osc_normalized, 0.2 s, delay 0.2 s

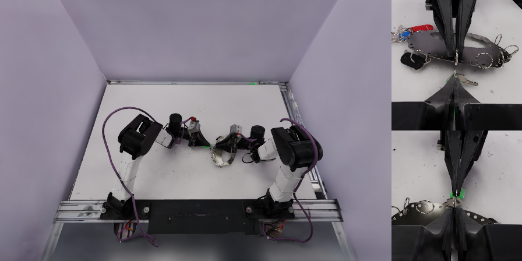R 289 -104 54, 17 98 -13, 99 -17 -2, 2. L 302 -52 43, -26 -96 -7, -96 25 12, 2. Camera -110 11 854, 52 -1 -86, -1 -100 0

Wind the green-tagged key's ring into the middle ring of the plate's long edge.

[-0.014, 0.012, 0.003, 0.001, 0.004, 0.014, 1.00, -0.015, -0.010, -0.003, 0.000, 0.000, 0.000, 1.00]
